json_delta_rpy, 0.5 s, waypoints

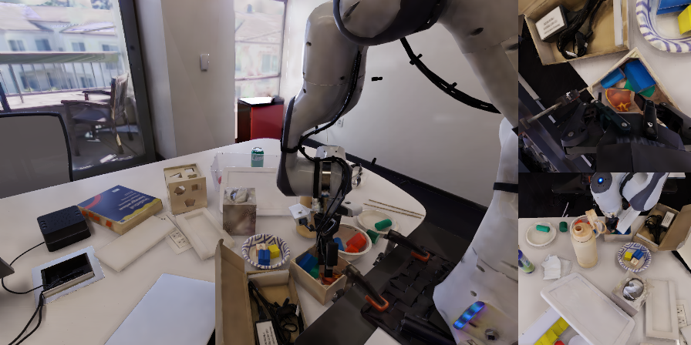R 311 21 53, -29 26 -92, 68 -62 -39, 74. Camera 36 535 641, 66 -59 -46, -66 -75 4

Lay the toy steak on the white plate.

{"arm": {"position": {"x": -1.0, "y": 2.2, "z": -26.1}, "rotation": {"roll": -0.9, "pitch": -1.1, "yaw": -0.7}}}
